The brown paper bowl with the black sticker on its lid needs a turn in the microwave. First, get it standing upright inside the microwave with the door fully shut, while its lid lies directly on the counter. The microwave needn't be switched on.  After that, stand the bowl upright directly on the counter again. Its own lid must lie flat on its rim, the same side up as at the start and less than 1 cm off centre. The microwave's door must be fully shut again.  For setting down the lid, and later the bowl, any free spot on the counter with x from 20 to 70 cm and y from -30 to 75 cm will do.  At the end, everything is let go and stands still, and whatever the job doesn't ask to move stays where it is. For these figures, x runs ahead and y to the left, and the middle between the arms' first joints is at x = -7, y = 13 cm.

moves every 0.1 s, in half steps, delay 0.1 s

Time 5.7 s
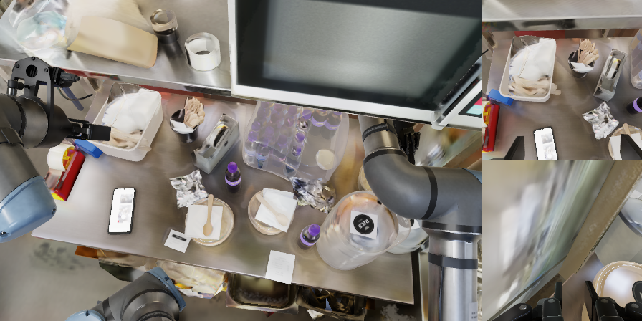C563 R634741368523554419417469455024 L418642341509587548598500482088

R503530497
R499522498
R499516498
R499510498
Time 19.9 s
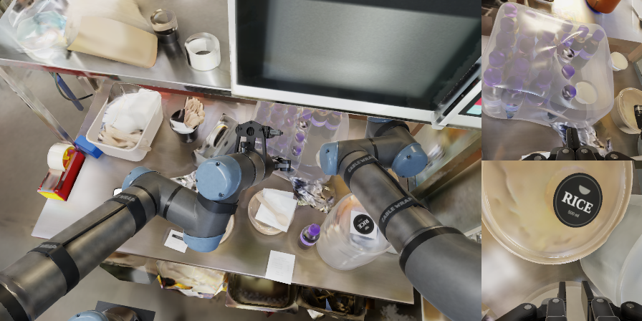C563 R592737337511592463578469446018 L519691350544575550590466472000

hold
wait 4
R500508500 L506504505501500496500
R501516502 L511508509500500494500
R501528502 L522514518499500490500
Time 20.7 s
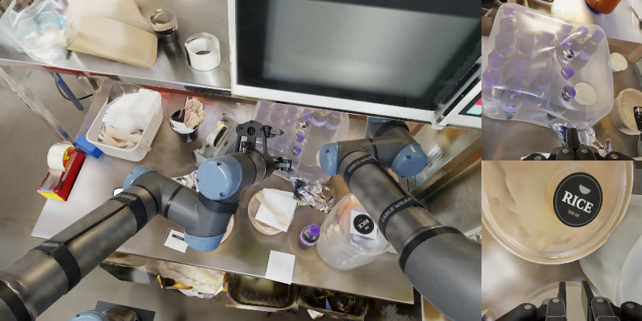C563 R592738337511592463578469446018 L520691350544574550590466472000

R501536504 L531520526496502487500
R501538504 L544526537495502483500
R501538504 L554526547494502481500
R504530505 L567530555493502477500
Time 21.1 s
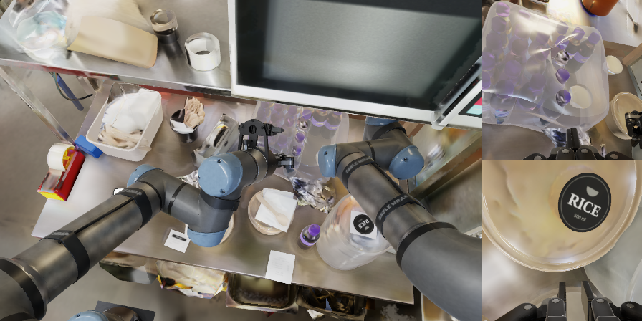C563 R592742337512592463578469446018 L524693354549572549587460472000

R504524505 L577532561493502477500
R504516507 L587532568491504476500
R506510507 L596534571489504476500
R509504508 L606534575489504476500
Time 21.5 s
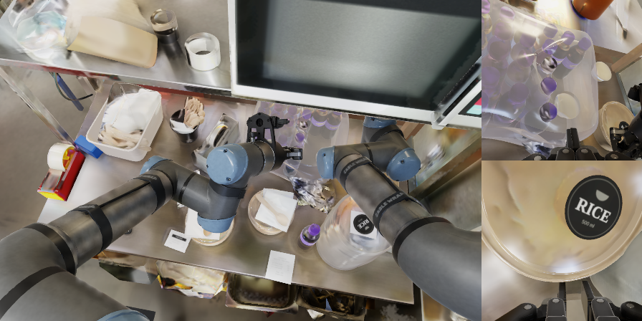C563 R592745338512592463578469446018 L533697361556569546583451472000

R509502510502496499500 L615534576487506477500
R514500511504492499500 L625532575485506479500
R518500511506488498500 L631532574485508479500
R524500516510482497500 L639530573485508484500
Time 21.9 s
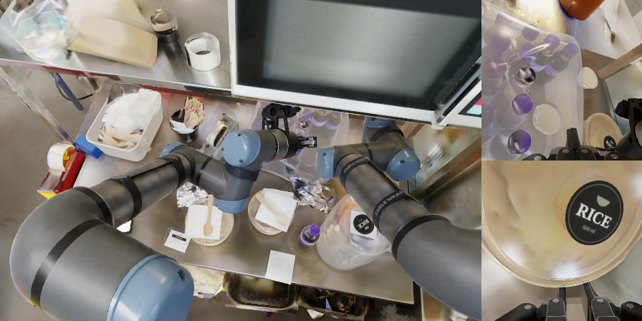C563 R593745339513592464579469447018 L547701371563565541577442474000

R528500517511478495500 L643528572483510486500
R532498522515474495500 L646528569483512491500
R535498525518472497500 L649528566481512493500
R535498527520470498500 L649530564480514497500
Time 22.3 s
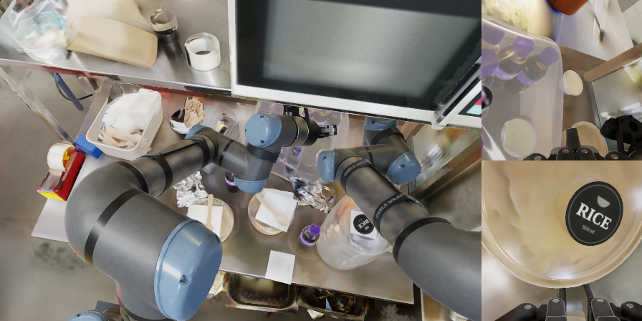C563 R596745341517594470583470454018 L564704379568564534573436475000

R536498529523468499500 L649530560481516499500
R536498531524468503500 L646534556480518504500
R500500500500500500500 L500500500500500500500
R500500500500500500500 L500500500
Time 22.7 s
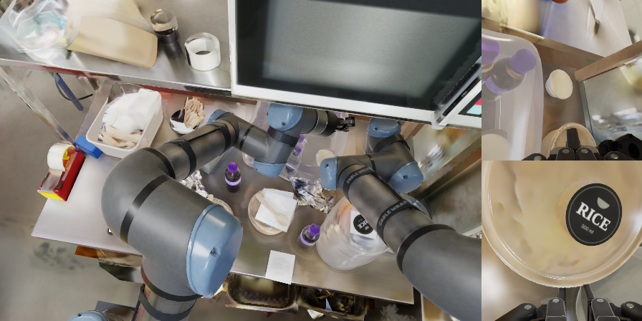C563 R600746344520596480589473462018 L574707383570566529572435475000

R494500495496506499500 L508494506
R495500497 L511494507
L507498504
L505502503
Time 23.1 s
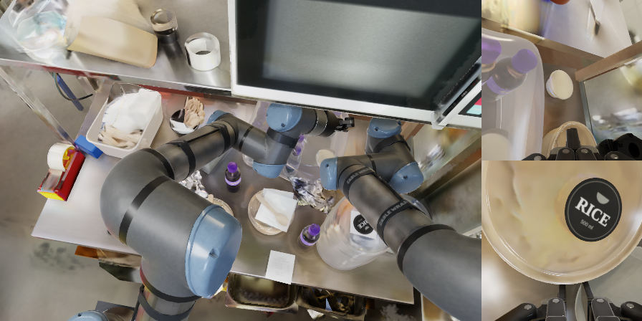C563 R600746343520595478588472460018 L574706384570565530572435475000

hold
hold
hold
hold
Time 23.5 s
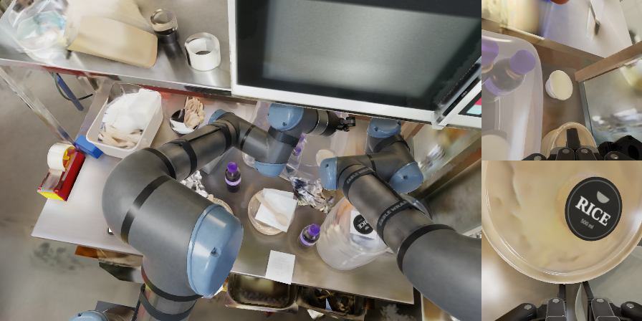C563 R599746343520595478587472460018 L575706384570566529572435475000

hold
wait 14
R503498503502498499500 L502504499499500498500
R509496508 L504508499501498496500
R512496511506492500500 L518514503500500494500
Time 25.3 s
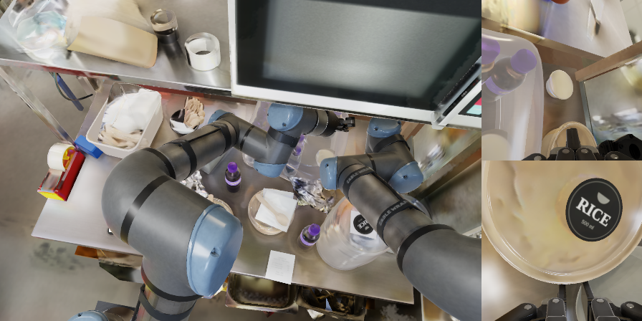C563 R599746343520595478588472460018 L575706384570565530572435475000

R514496512508490500500 L529522508498500492500
R519498515511486503500 L548530513494502493500
R520498517514482504500 L564528518492504494500
R522498518516480506500 L578530525491508497500
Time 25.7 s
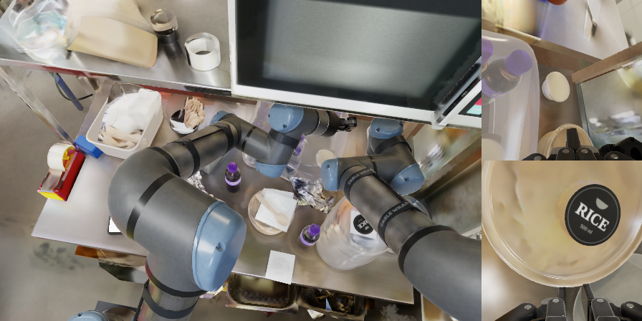C563 R601745345521596482589474464018 L578708385572563529569432475000

R522498518519478509500 L587532526487510500500
R520498519520480511495 L597536530487514504500
R518498520520482513495 L601540530484516509500
R515498521521488515492 L605548529483518511500
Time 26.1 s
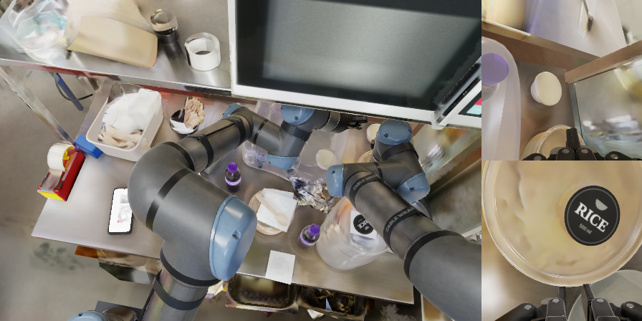C563 R604746347518598491593480470018 L589711389573564523568431476000

R509498522519494515490 L604554527481520514500
R504498522519500515495 L601562524480520516500
R502498520517504516500 L597570519480522518500
R501498518515504514500 L592576514480520518500
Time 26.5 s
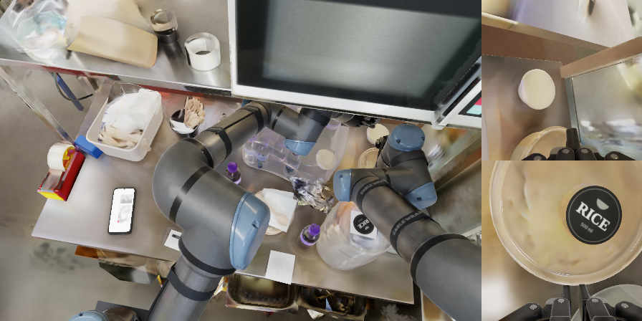C563 R604746349512599499595488471009 L601716393570570512570433475000

R501498516514504512500 L586582510480520518500
R500498513511504509500 L579586506482518518500
R500498508509504508500 L571586502482516518500
R500498506506502505500 L561584496484514517500
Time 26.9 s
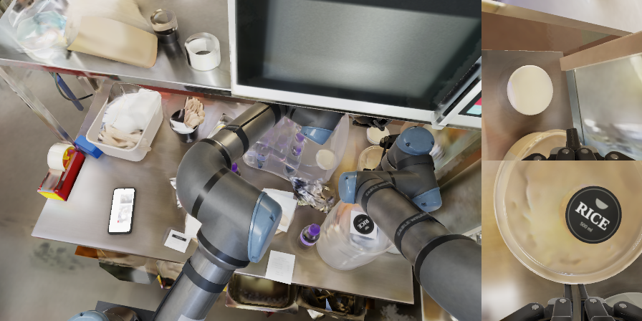C563 R604745351507600504595494469009 L612725394566575502573437474000

L554580492486512515500
L543572491488510514500
L534564490491508511500
L524548491494506508500
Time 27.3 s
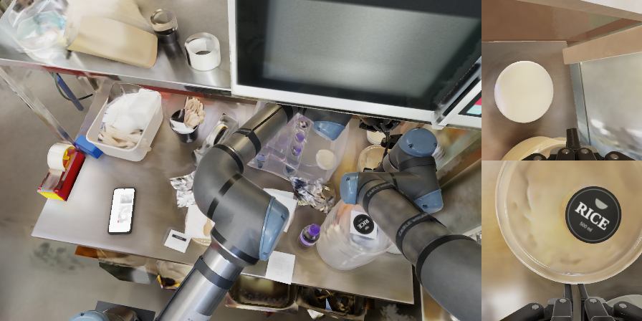C563 R604745352506600506595496468009 L618733394561579494576440474000

L515534494495504506500
L509524495
L503518497
L501514498
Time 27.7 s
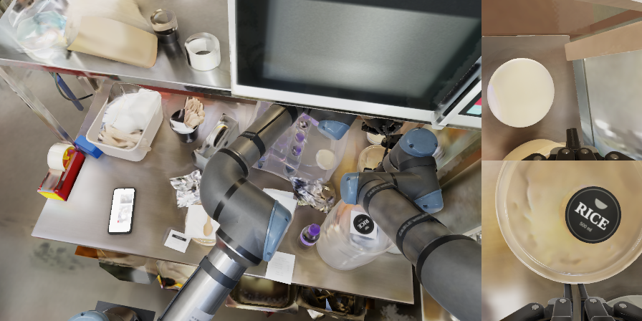C563 R604745352506600506595496468009 L620736393559580492576441474000

L501512496
L501510496
L499508498
L499504498
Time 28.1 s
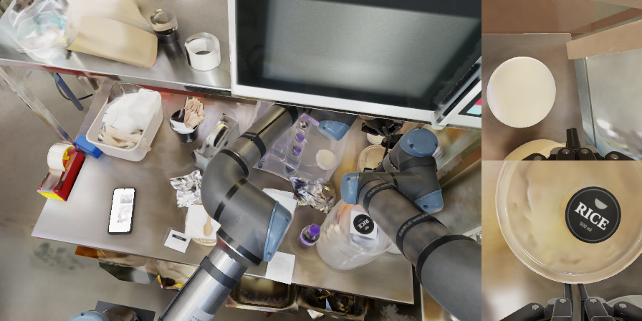C563 R604745352506600506595496468009 L620737393559580492576441474000

hold
hold
hold
hold
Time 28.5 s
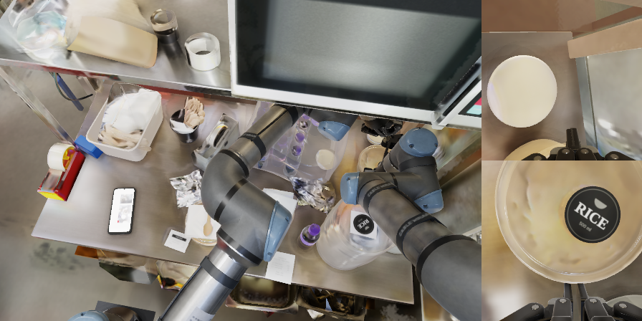C563 R605745352506600506595496468009 L620738393559580492577441474000

hold
L501496502
L501494502
L501494502
R499500498 L502502501
R501500498 L507510502498500501500
L504522501
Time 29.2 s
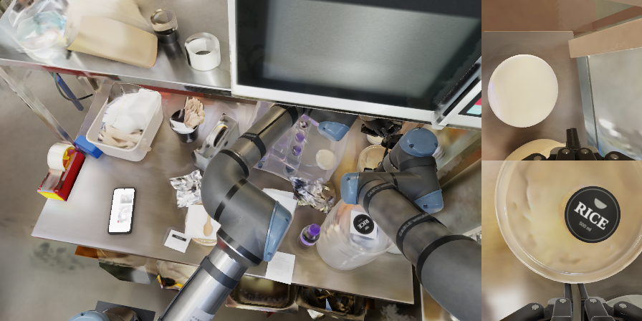C563 R605745352506600506595496468009 L620738393559580492576441474000

R503500497 L504536499
R503500497 L500546494
R506500498 L500542492
R504500499 L500536492
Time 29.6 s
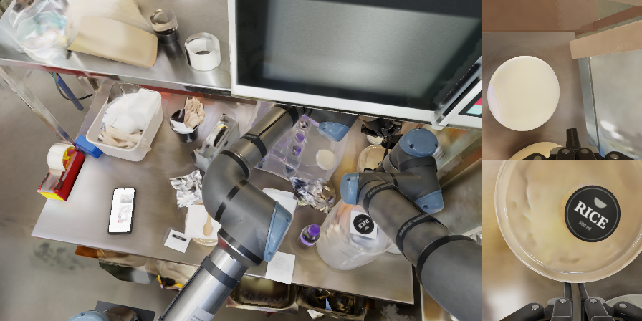C563 R605745351506600506595496468009 L620740393559580492577441474000

R504500499 L497534489
L497528489
L497520490
L499510490
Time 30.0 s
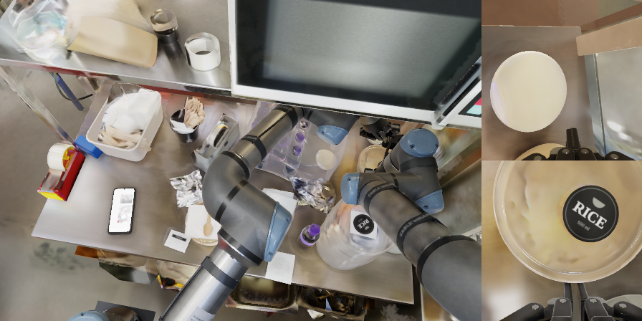C563 R605745351506600506595496468009 L620744392559581491577441474000

R502500501 L500504492
L500504492
L500504492
R501500504 L498502494
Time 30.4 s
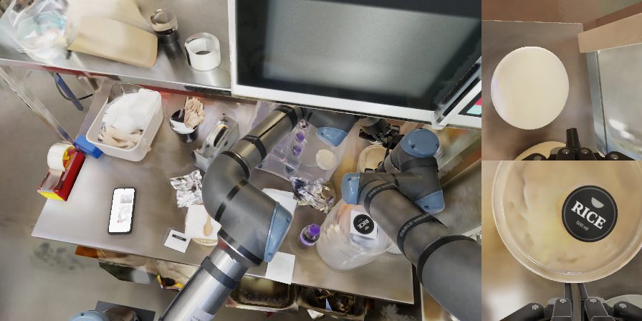C563 R605745351506600506595496468009 L620744391559581491577441474000

R501500504 L498502494
R502500506 L498504494
R502500506 L498504492
R502500506 L500506492
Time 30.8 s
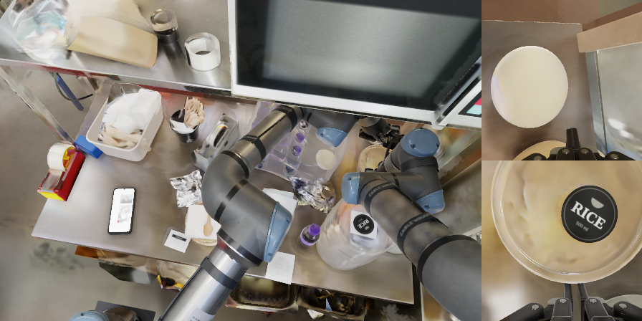C563 R605745351506600505595496468009 L620743391559580492577441474000

R502498506 L500506492
R502498506 L500508492
R502498506 L500508492
R502498506 L500508492
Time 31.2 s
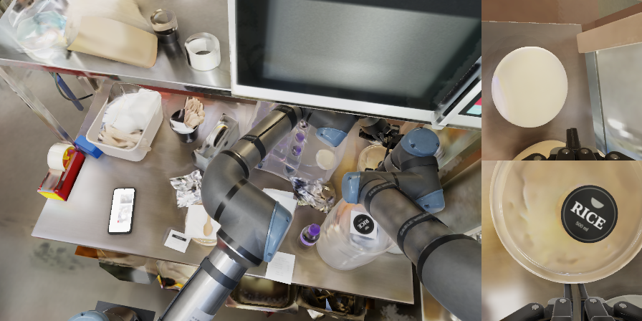C563 R605745351506600505595496468009 L619743392559580492577441474000

R502498506 L502508491
R502498506 L502508491
R502498506 L502508491
R502498506 L502510491
R502498506 L502508491
R502498506 L502508491
R502498506 L502508491
R502498506 L502510491
R502498506 L502510491
R502498506 L502508491
R502496506 L502508491
R501494504 L502506491
R501490504 L502502491
R501484504 L502498491
R501478504 L502494491
R500474506 L502490493
R500474506 L502488493
R500474506 L502488493
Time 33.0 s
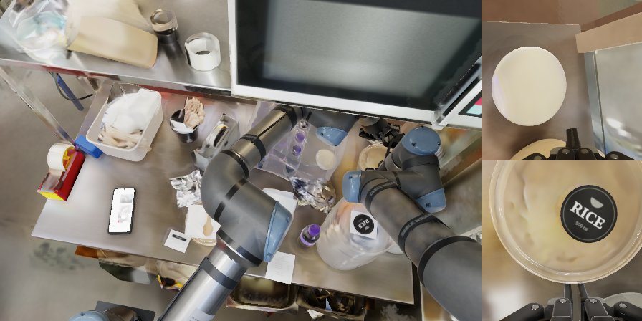C563 R605744351506600505595496468009 L619742391559580492577441474000

R500478506 L502490493
R500482506 L502494493
R500486506 L502498493
R500490506 L502500493
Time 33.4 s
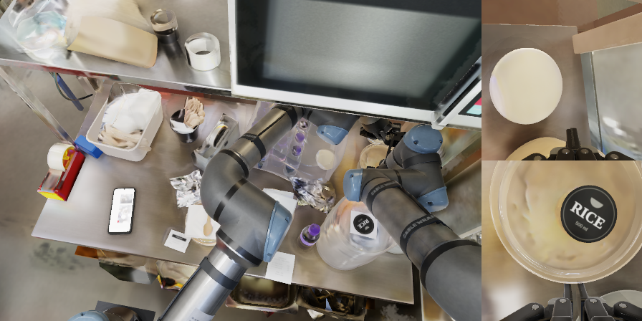C563 R605742351506600505595496468009 L619740391559580492577441474000

R500492506 L502502493
R500494506 L502504493
R500494506 L502504493
R500494506 L502504493
R500494506 L502504491
R500494506 L502504491
R500494506 L502504491
R502494506 L502506491
R502494506 L502506491
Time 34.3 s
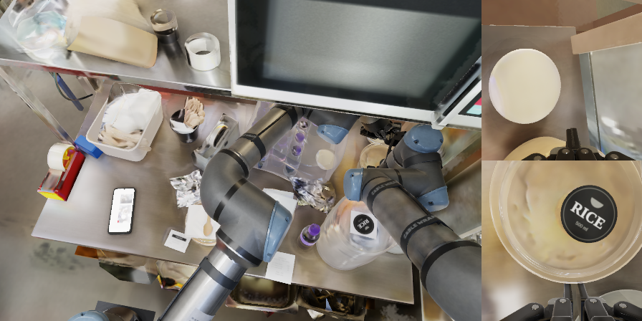C563 R605741351506600505595496468009 L619740391559580492577441474000

R500494506 L502508493
R500494506 L502508493
R499494502 L499508490
R496494501 L497508489499502502500
R491494497500500500500 L492506481497502505500
R485496492 L487506477498502507500
R479496485 L481506472498502509500
R476496482499500502500 L478506469499502511500
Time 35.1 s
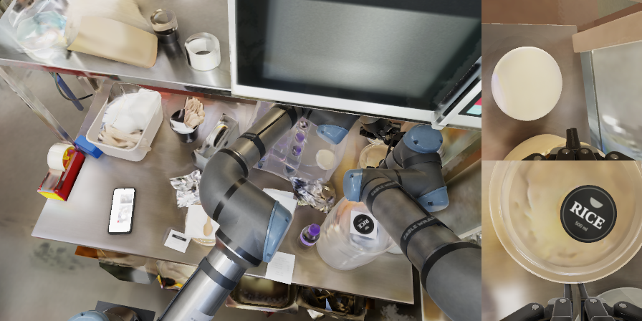C563 R604741350506600504595496468009 L618739391558581492577442474000

R473496481 L478506467499502511500
R473496481 L478506467499504511500
R476498484 L483508470498504509500
R482502489 L486510473498502507500
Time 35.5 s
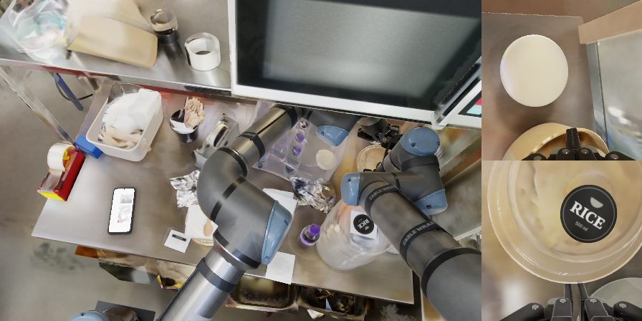C563 R601741348505600503595497468009 L615739388554584492580446473000

R488506493 L490514480497502505500
R491510498 L495516485
R494514502 L498516488
R497516503 L501516489
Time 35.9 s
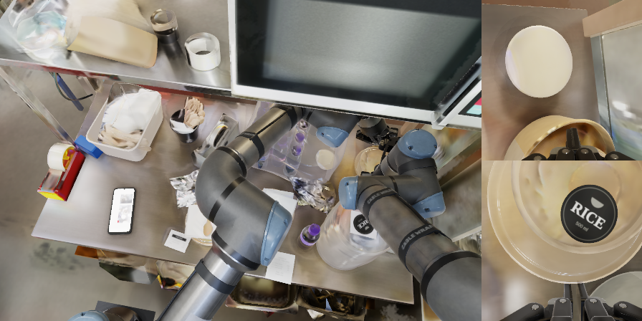C563 R600742346505600503595497468009 L614740387553584491580447473000

R497516503 L501516489
R499514502 L501516489
R499510502 L501516489
R499508502 L502516491
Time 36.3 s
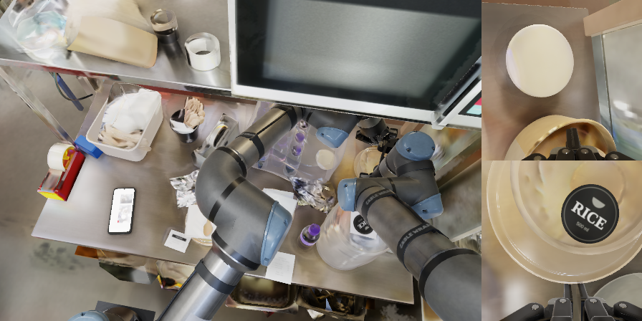C563 R600744346505600504595497468009 L614740386553584491580447473000

R498506501 L502512493
R498506499 L503508495
R497504497 L503506497
R496504493 L504504499
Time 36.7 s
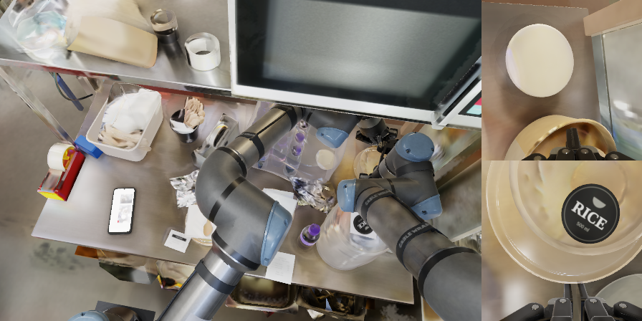C563 R600745346505600504595497468009 L614740386553584491580447473000

R495504491 L502500501
R494502487 L503498503
R495500489 L501498504
R496500493
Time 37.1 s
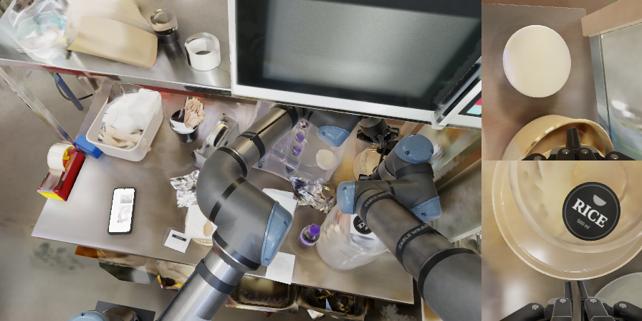C563 R599745345505600504595497468009 L615739387553585491580447473000

R496500495 L500506500
L500508500
L500510500
L500510500
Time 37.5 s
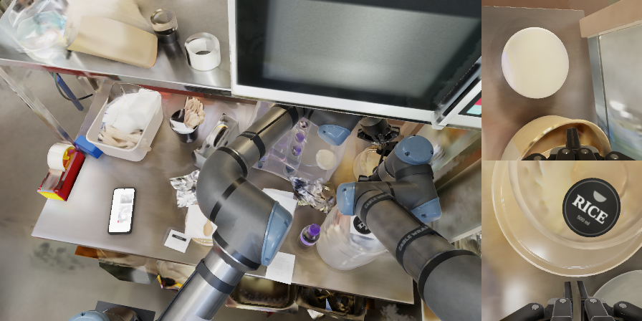C563 R599745345505600504595497468009 L615739387553585491580447473000

L500508500
L500506500
L500502500
hold
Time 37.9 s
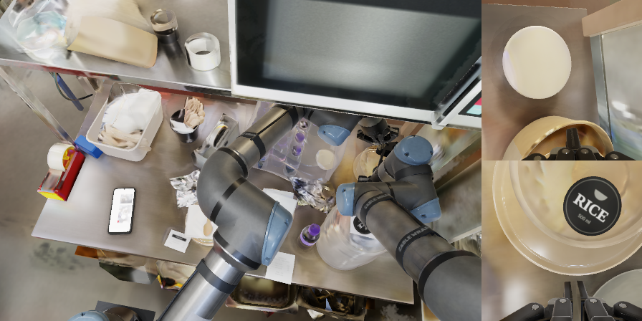C563 R599745345505600504595497468009 L615740387552585490580447473000

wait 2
R500486500499506502500 L493484498501498498500
R498474501499510502500 L486470496502496493500
R499458502499516504500 L476448490503494489500
R499446504501522504500 L467426489504492484500
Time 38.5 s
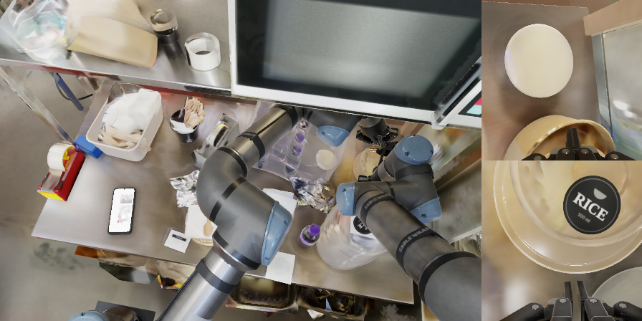C563 R599743345504600503594497466009 L614739386553584491580446474000

R505446509507528502500 L455410482506490479500
R510450514511534501500 L445398477508488477500
R520460519514538498500 L430392469508484472500
R528472525517542495500 L418388464508482471500
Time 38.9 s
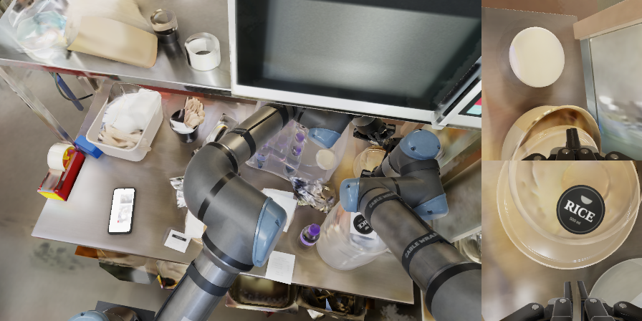C563 R599737346504600506589499455009 L608729384561579495576440476000

R534482530521544492500 L399394457509478468500
R539488532521548487500 L386400453509476466500
R542492535521550481500 L361410446511474467500
R546492541522554477500 L340420439511474467500
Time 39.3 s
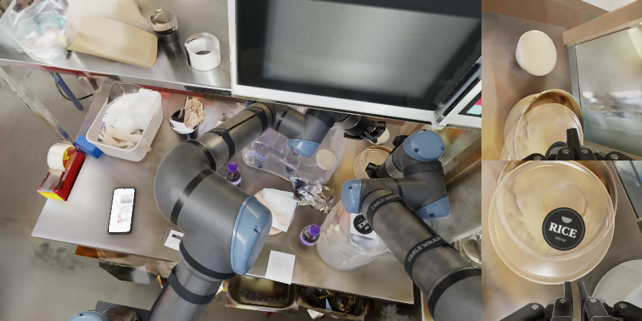C563 R603735349510599513579500439009 L596717380571571504570431480000

R544494541519554473500 L324434436511474474500
R544496541517554472500 L315444434511476480500
R544496541512552471500 L303456436509480489500
R545494545510552472500 L295464434507484496500
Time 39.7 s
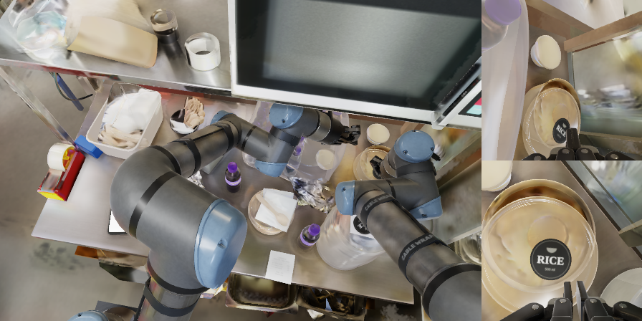C563 R609734354524596517563497423009 L575710373576563514564425484000

R545494545508550471500 L284470435506490505500
R545494547505550469500 L281472436505494511500
R545496547503550470515 L276476435506498519500
R546496549502548470515 L274478436503500524500
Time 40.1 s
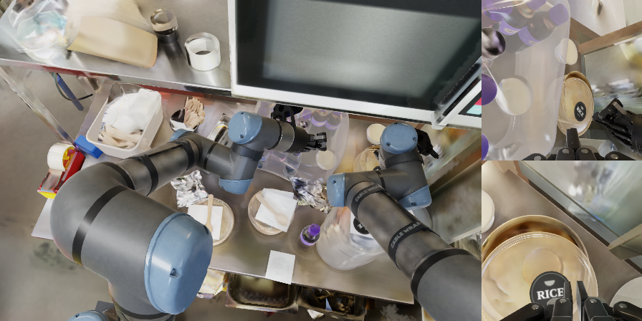C563 R614733359539591513545493411009 L549706366574564519567427485000

R547498551500546471515 L272480437502502527500
R547500551500544471515 L270482437501502531500
R545502553497544470500 L270484437499504532500
R545504553497542470500 L270486437500504534500
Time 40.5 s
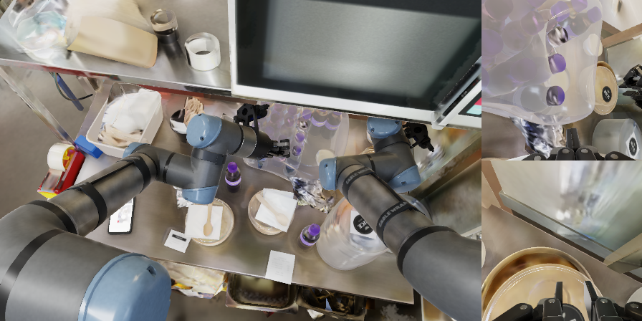C563 R620733365551586504526489404024 L522703359566572519575436484000

R543506552497540468500 L270486437498506534500
R543508552497538468500 L272484437498506536500
R538510551495538468500 L272484435498506536500
R536512550495536468500 L272482435496506537500
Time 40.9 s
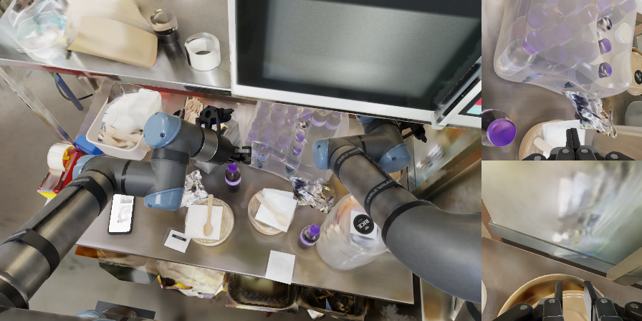C563 R625733372562578493508485401024 L494702352556581518583447483000

R533516547493536469500 L272482435496504537500
R530518545491538469500 L272480435496504535500
R525522543489540470500 L273480432494504535500
R520522540488542472500 L273480432494502535500
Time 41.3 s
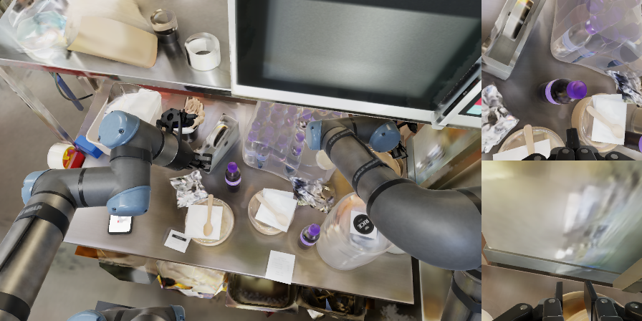C563 R628735377569570481490482402024 L467699346543589516590460482000

R515522535487544477500 L279480432491502534500
R512520532485546479500 L284480433491502534500
R504516528487548485500 L289478438491502534500
R499512523489550491500 L294478439491502534500
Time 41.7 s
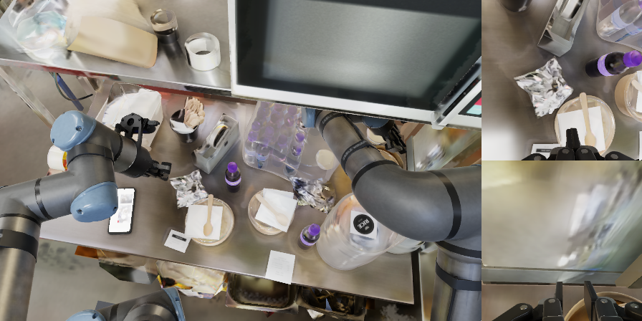C563 R630737382570561464471479407024 L440697338530595512594472482000

R491506517493552496500 L296478438491502534500
R485500513494556500500 L294478439489500534500
R479496508499556502500 L298478439489500533500
R476494505499556504500 L301480441489500533500
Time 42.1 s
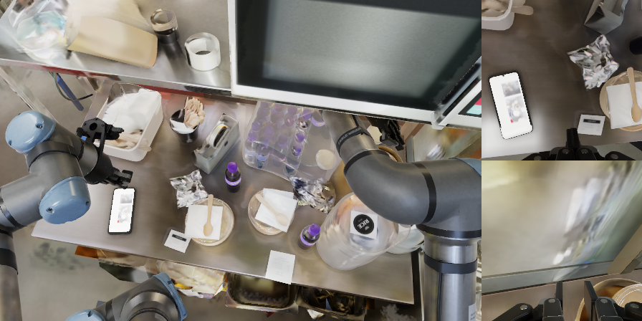C563 R628738384562559448451477416024 L415695331517598509597485482000

R477492501502552506500 L323482446490500530500
R477492501504546505500 L344484453491500526500
R481494499504536505500 L378486463494500521500
R485496498503528503500 L408490473494498516500
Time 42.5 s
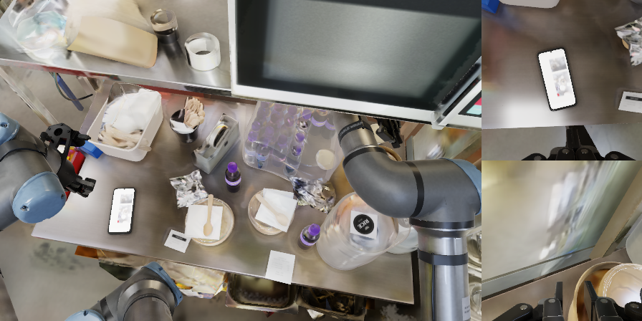C563 R625736385548561437435477427024 L395693325505600504598496483000

R491500498503518503500 L439492483497498511500
R496502499501512502500 L464494490498500507500
R499502498501506502500 L480496496
L489498497
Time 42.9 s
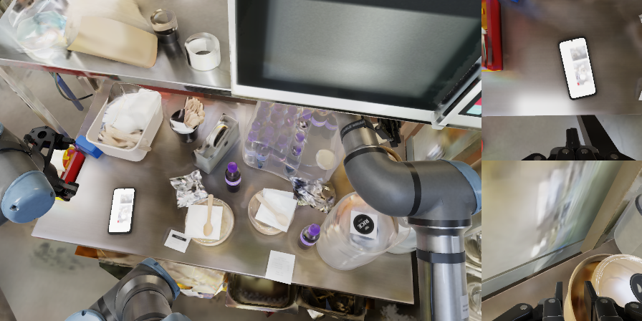C563 R624736385543562435430477432024 L388692323501600503599499483000

R501504498 L494498500
R501504498
hold
hold
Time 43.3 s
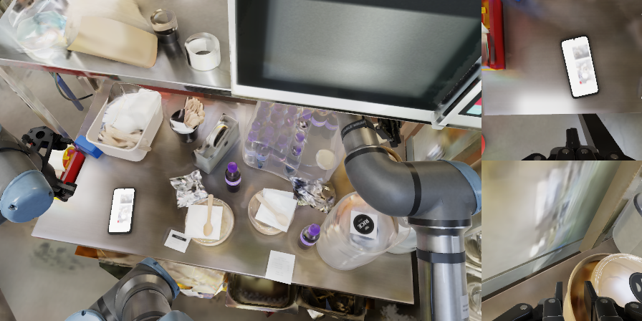C563 R624736385542562434430477433024 L387692323501600503599500483000

hold
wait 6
R501506498
R504516493
R507524489
